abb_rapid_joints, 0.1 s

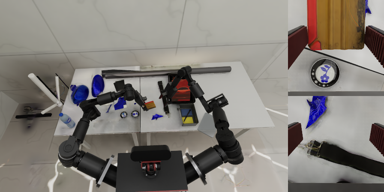R joints -37 63 80 -72 67 109 -73, 520 -143 143, -11 33 -94, 92 38 2, 84. L joints 8 75 -33 -77 -74 82 -8, 486 6 146, 10 -32 -94, -95 -31 0, 72. Camera -163 12 1289, 55 0 -83, -3 -100 -3
T_ROB_R: MoveAbsJ [-36.7,62.6,80.1,-72.1,67.0,108.9,-72.8], vmax, fine, tool0;
T_ROB_R: g_MoveTo 84.2;
T_ROB_L: MoveAbsJ [8.3,75.1,-32.9,-77.0,-74.0,81.6,-8.0], vmax, fine, tool0;
T_ROB_L: g_MoveTo 72.0;

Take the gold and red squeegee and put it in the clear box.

T_ROB_R: MoveAbsJ [-29.7,72.0,79.2,-67.8,59.4,109.1,-64.8], vmax, fine, tool0;
T_ROB_R: g_MoveTo 85.6;
T_ROB_L: MoveAbsJ [7.9,75.4,-32.9,-76.7,-74.2,81.8,-8.2], vmax, fine, tool0;
T_ROB_L: g_MoveTo 66.5;
